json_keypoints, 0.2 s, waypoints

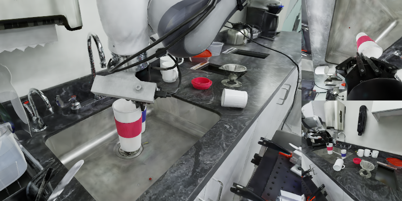R 489 228 118, 20 -31 -93, 90 43 5, 7. Camera 133 572 410, 59 -65 -49, -75 -66 -2
{"arm": {"points": [464.8, 264.5, 229.7, 477.1, 222.0, 117.4, 500.9, 233.4, 118.8]}}

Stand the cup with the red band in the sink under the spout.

{"arm": {"points": [516.7, 266.4, 211.3, 533.1, 224.1, 99.7, 551.1, 233.3, 100.7]}}
